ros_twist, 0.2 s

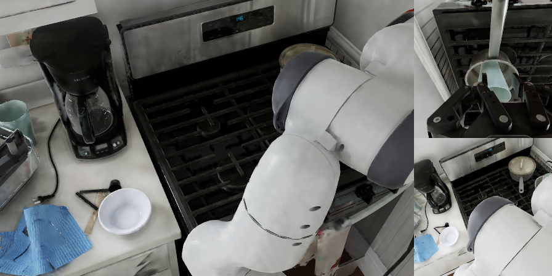R 390 -536 203, 39 6 -92, -14 99 0, 44. Camera -243 115 969, 64 -14 -76, -22 -98 -1

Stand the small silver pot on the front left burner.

twist: {linear: {x: 0.000, y: 0.001, z: -0.115}, angular: {x: 0.00, y: 0.00, z: 0.00}}
gripper: {position: 0.044}
